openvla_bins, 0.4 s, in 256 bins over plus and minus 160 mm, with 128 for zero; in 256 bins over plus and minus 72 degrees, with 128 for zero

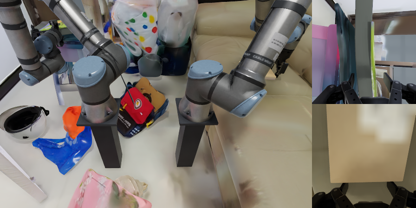R 695 -183 1066, -2 73 69, 12 -68 72, 88. L -582 -446 1082, -17 -56 81, -2 -82 -57, 70. Camera 589, 2 -73 -69

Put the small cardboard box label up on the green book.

123 129 127 128 129 129 255 127 124 131 128 128 128 203
